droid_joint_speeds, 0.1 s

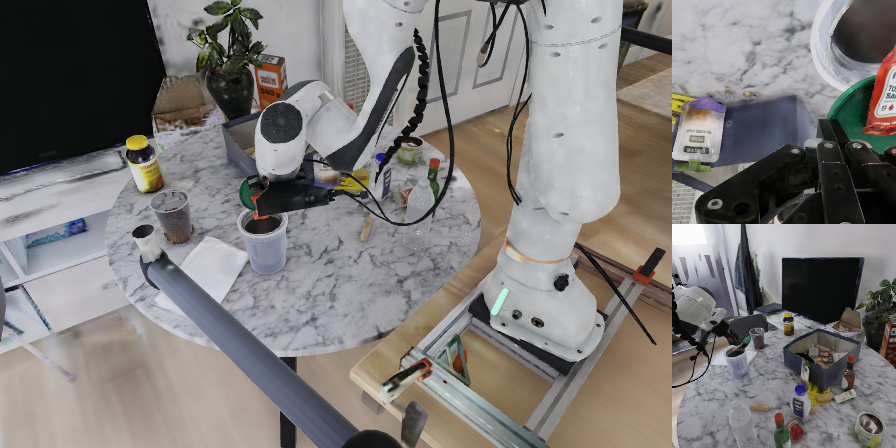R joints 35 14 -12 -135 -76 154 122, 533 170 184, 51 -29 -81, 49 87 -1, 2. Camera -185 681 827, 54 -53 -65, -70 -71 0

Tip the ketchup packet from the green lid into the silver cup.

[0.32, 0.08, 0.05, -0.09, -0.56, -0.72, 0.79, 1.00]
